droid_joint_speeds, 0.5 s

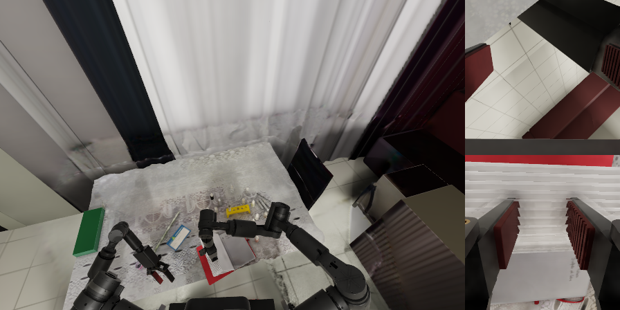R joints -15 100 44 -76 51 110 -26, 272 81 103, 10 4 -99, 90 42 10, 34. L joints 76 77 -96 -116 -86 118 -49, 153 301 88, -50 -51 -69, -6 -78 62, 86. Camera -74 -48 1244, 68 0 -73, -4 -100 -3

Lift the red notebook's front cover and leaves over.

[0.00, 0.00, 0.00, 0.00, 0.00, 0.00, 0.00, 0.58, 0.18, 0.14, 0.04, 0.03, -0.01, -0.23, 0.26, 0.00]
